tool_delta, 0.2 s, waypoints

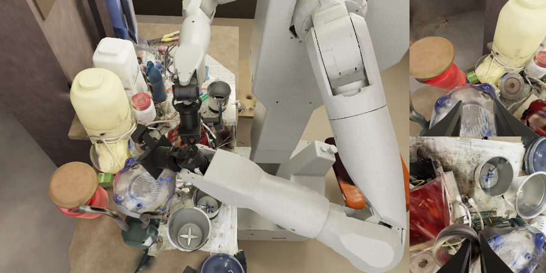R -41 893 539, 7 94 -33, -4 -33 -94, 10. L -185 783 447, -74 53 41, 48 0 88, 36. Camera 1152, 0 84 54, 100 0 0

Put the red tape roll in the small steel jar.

R518536546499501498490 L503468505516499489501
